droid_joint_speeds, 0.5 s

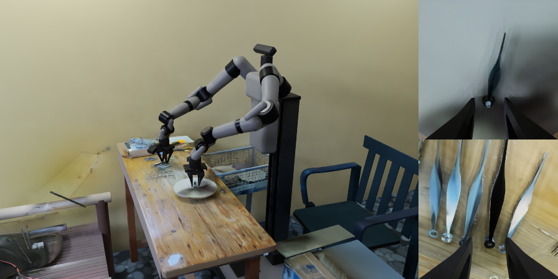R joints -41 19 -44 -67 27 77 -18, 493 -172 19, 1 0 -100, 53 -85 0, 33. L joints -46 49 -66 -99 -16 33 -62, 436 202 43, 0 0 -100, -99 11 0, 29. Camera 907 1705 839, -32 -88 -34, -94 34 0

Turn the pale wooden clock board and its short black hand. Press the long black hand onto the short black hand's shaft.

[0.00, 0.01, 0.00, -0.01, 0.01, 0.00, 0.00, 0.80, 0.00, 0.00, 0.00, 0.00, 0.00, 0.00, 0.00, 0.86]
